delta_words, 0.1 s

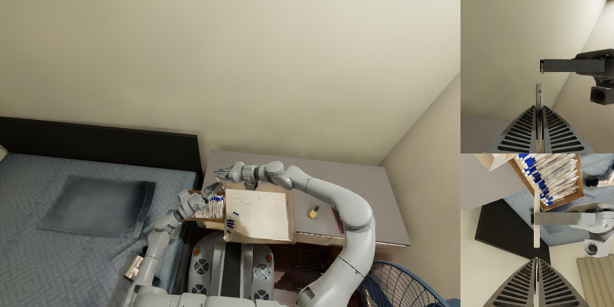R -56 977 650, -77 52 36, -45 -7 -89, 3. L -40 1053 631, 78 -20 59, 44 -49 -75, 9. Camera 1295, 1 78 62, 100 -1 0

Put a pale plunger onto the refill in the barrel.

R left 1 down 3 tipaway 0 close 3 L right 0 close 6
